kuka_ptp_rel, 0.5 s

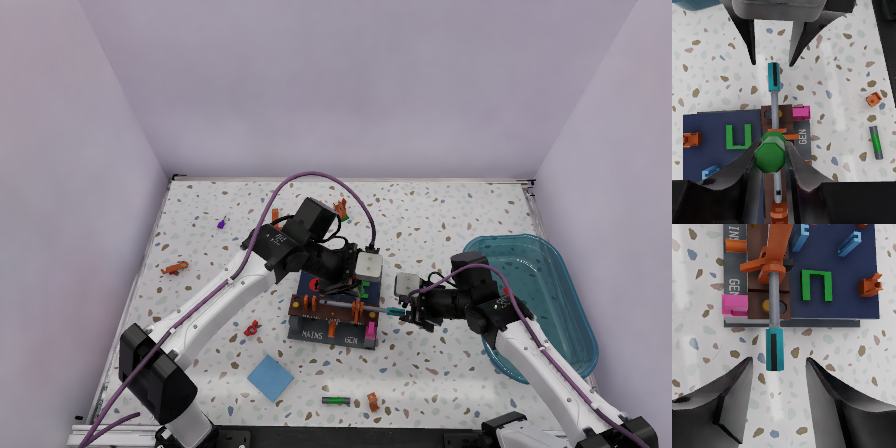R joints 19 68 49 -29 -40 -54, 260 -122 164, 26 77 -58, 96 -15 24, 43. L joints -39 98 94 -52 40 50, 267 -20 241, -7 -78 -62, -98 16 -9, 18. Camera -94 14 996, 56 1 -83, 1 -100 -1

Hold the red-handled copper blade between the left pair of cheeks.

R: PTP_REL {A1 -7.43, A2 6.07, A3 9.55, A4 -8.76, A5 6.64, A6 2.66}
R: GRIP(43.2)
L: PTP_REL {A1 -2.38, A2 -5.76, A3 -7.84, A4 6.36, A5 -3.94, A6 0.29}
L: GRIP(44.5)
